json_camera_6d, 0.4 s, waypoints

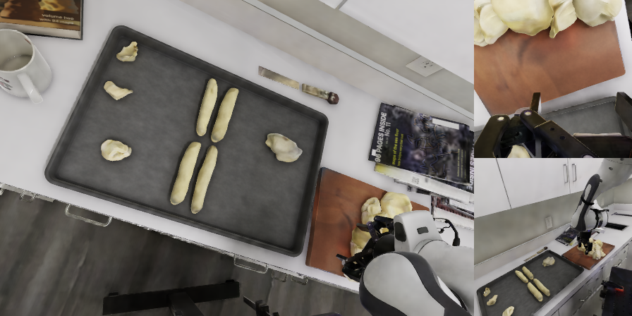R 257 191 699, -28 7 96, -61 76 -23, 80. Camera 724, 32 -20 -93
{"arm": {"position": [0.257, 0.191, 0.699], "rotation": [0.739, 0.651, 0.173, -0.612, 0.756, -0.232], "gripper": 0.080}}

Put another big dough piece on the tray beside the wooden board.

{"arm": {"position": [0.420, 0.245, 0.726], "rotation": [0.691, 0.683, 0.237, -0.649, 0.730, -0.213], "gripper": 0.080}}
